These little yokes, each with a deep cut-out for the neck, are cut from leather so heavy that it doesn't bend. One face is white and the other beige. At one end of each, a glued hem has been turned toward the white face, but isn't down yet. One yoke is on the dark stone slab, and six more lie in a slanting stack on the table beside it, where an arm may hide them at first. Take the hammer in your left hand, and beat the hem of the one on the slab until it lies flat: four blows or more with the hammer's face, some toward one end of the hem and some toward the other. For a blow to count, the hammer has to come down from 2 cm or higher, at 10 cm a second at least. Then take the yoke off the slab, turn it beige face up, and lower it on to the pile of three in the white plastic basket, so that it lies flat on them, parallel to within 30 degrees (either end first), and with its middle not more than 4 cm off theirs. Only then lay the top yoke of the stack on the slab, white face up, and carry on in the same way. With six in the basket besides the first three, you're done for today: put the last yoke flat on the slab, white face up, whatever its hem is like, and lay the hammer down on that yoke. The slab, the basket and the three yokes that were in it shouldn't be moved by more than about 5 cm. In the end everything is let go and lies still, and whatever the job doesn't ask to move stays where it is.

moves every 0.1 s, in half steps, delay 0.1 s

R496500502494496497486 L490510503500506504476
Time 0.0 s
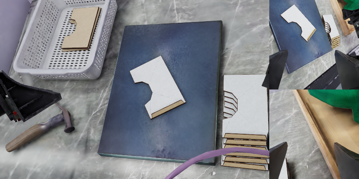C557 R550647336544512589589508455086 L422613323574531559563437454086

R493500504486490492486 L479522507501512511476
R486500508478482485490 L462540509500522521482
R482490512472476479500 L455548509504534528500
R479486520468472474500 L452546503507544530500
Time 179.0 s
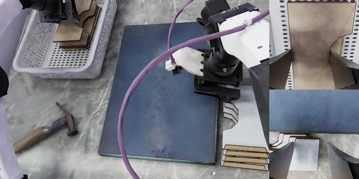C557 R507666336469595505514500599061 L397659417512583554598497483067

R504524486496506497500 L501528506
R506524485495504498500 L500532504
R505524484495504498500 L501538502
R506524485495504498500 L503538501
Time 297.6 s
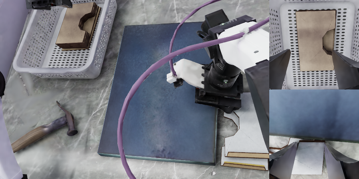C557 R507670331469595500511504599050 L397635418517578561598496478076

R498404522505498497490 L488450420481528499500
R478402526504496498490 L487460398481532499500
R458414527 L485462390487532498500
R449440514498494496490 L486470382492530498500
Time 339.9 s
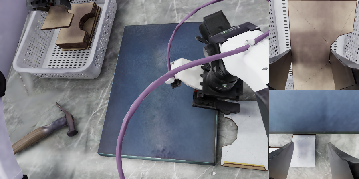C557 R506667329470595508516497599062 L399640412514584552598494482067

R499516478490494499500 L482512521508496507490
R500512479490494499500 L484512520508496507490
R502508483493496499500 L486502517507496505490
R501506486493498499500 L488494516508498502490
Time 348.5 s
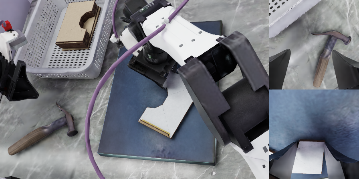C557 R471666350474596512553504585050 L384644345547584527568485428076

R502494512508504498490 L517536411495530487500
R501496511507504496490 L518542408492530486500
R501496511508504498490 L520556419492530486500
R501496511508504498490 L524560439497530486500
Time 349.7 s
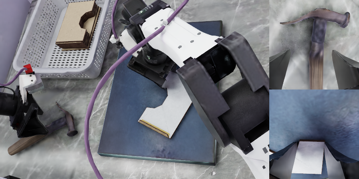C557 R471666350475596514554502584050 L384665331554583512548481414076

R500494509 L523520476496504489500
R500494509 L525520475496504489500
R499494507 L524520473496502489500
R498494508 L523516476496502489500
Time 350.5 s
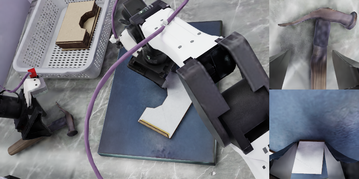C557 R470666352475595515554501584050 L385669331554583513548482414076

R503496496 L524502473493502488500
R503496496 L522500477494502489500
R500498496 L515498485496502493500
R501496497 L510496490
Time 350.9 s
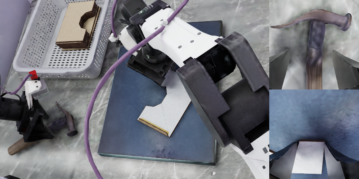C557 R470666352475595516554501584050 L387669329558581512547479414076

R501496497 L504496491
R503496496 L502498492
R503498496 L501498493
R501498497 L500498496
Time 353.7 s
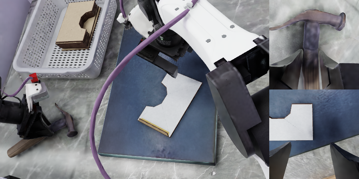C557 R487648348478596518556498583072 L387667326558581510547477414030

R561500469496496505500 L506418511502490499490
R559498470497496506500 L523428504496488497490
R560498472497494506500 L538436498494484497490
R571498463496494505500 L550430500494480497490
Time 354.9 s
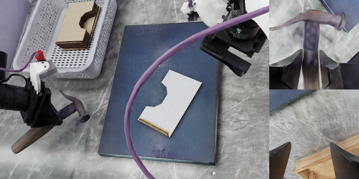C557 R520641339478596519556497583072 L407650326553583516560476424030

R556504460492496507500 L572474531508474498490
R529508470492496507500 L570472537510470497490
R498516476492494507500 L575468541511468496490
R484520479491492509500 L590464544511468496490
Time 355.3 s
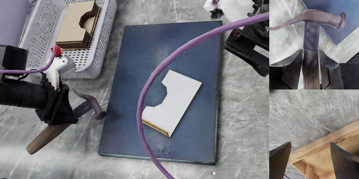C557 R530639337479596519557496582072 L418650326550585518566476429030

R483520482491494509500 L579464544512474493490
R483518482491496509500 L582462554514470492490
R484518484493496508500 L588460561516468491490
R487516484492498507500 L608456560518468490490
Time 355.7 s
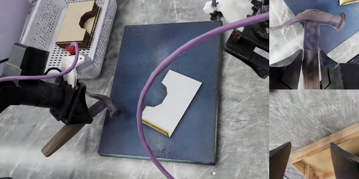C557 R529640336477596517555499583072 L427650325546587520572477435030

R491510491496498505500 L594456556518474488490
R495502498 L593456558518472488490
L596456559518470488490
L614456559519470489490
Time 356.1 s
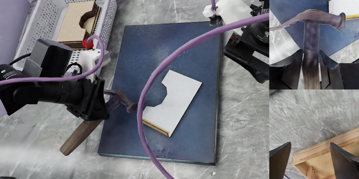C557 R528641335474595515555501584072 L438650326542588523578478441030

L601458552518476488490
L599456553519474485490
L600456555517470486490
L616456555517470486490
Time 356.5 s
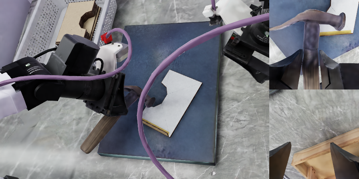C557 R528641335474595515555501584072 L449650328539588527582481446030

L604456548516476484490
L597464545516474484490
L587468543517472486490
L591468546517472486490
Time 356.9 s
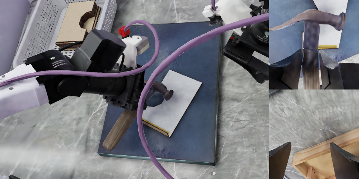C557 R528641335474595515554501584072 L461651330536588530586481452030

L588468541516476487490
L569474540515478485490
L553478539515478485490
L541484534516480487490
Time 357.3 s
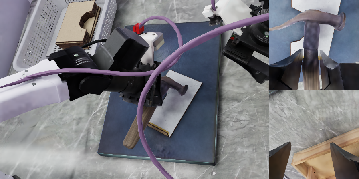C557 R528641335474595515554501584072 L468653330534588533589481458030

L541484534517484486490
L545484532517486486490
L545486532516488484490
L543490533516486487490
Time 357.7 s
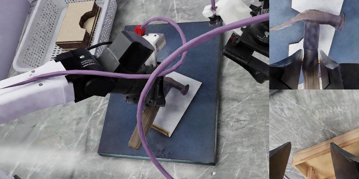C557 R528641335474595515554501584072 L469655331532588535590482461030

L541490533516488487490
L537486530516488487490
L535480531516490487490
L532476530516492487490
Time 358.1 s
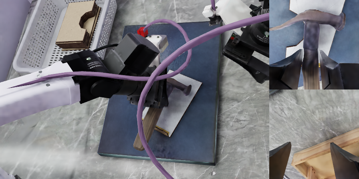C557 R528641335474595515554501584072 L470656331532588535591482463030

L531476528516492487490
L531476528514492488490
L530476529514492488490
L528478526514494488490
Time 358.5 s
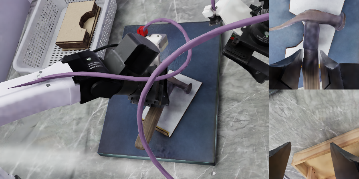C557 R528641335474595515554501584072 L471656332532587537592481464030

L525478521510496490490
L520480516509498491490
L513484511506498494490
L508488507
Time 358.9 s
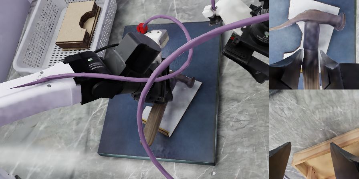C557 R528641335474595515554501584072 L474654335535584542592480465030

L504492503
hold
hold
hold
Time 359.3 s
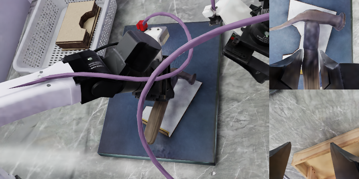C557 R528641335474595515554501584072 L474654335535583543591479465030

L499512494496504500490
L497524490496506500490
L499526489496506500490
L496534489495506503490
L491544487493506504490
L488550486494506506490
L487548484492506507490
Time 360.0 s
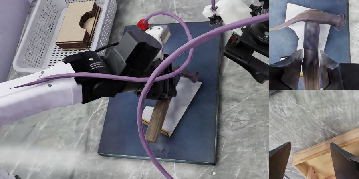C557 R528641335474595515554501584072 L476655336537582543591478465030

L488544486494506506490
L489542488494506506490
L488542486496506505490
L488544486494506506490
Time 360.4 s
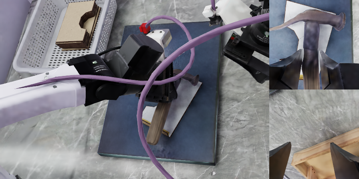C557 R528641335474595515554501584072 L476657336537582543591478465030

L485540485494506506490
L487534484494506506490
L487530484494506506490
L485528485494504506490
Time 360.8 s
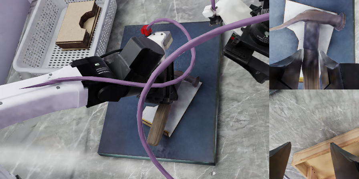C557 R528641334474595515554501584072 L476658336537582543591478465030

L485528485494504506490
L485528485494504506490
L486526487494504506490
L491516491497504504490
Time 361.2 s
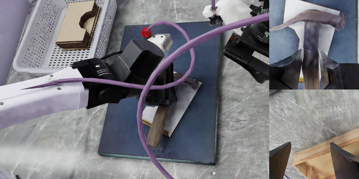C557 R528641334474595515554501584072 L474661334536584541591479464030

L496508497
L499502498
hold
L499500498500500500532
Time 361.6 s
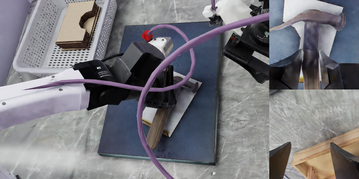C557 R528641335474595515554501584072 L474662334536584541591479463030

L499498498498500501532
L499494498498500501531
L494494497
L489480497
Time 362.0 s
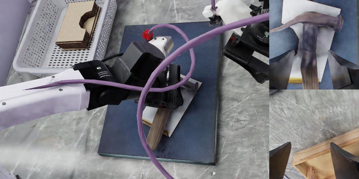C557 R528641335474595515554501584072 L475661334537583541590478463061

L486464499
L479438500
L472410504
L461382499
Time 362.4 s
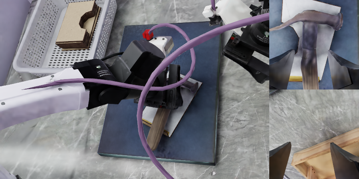C557 R528641334474595515554501584072 L475659334537584540590478462061

L448368496
L430368488
L420374482495498507500
L430414481494498510500
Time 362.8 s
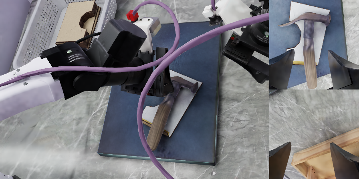C557 R528641334474595515554501584072 L471639334540581542589476462061

L447452481492498511500
L460484485492498511500
L468498488492498511500
L474494494493498508500
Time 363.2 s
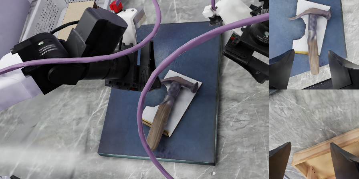C557 R528641334474595515554501584072 L467634333539582542589477461061

L477492495495498507500
L479492495496498505500
L485490497
L491494496
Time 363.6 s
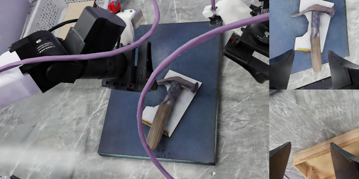C557 R528641334474595515554501584072 L465634332537584540590478463061

L495492498
L500490500
L501492502
L503496501
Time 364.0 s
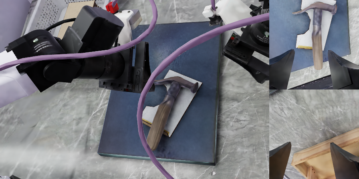C557 R528641334474595515554501584072 L464633332536584540590479463061

hold
hold
hold
hold
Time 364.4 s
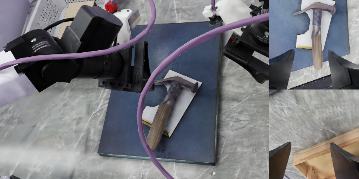C557 R528641334474595515554501584072 L464633332537584540590478463061

hold
hold
hold
hold
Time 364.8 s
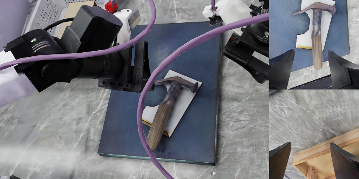C557 R528641334474595515554501584072 L464633332537584540590478463061

hold
hold
hold
hold
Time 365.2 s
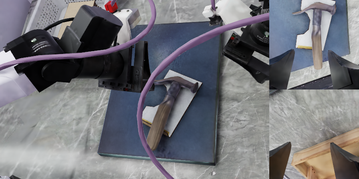C557 R528641334474595515554501584072 L464633332537584540590478463061

done
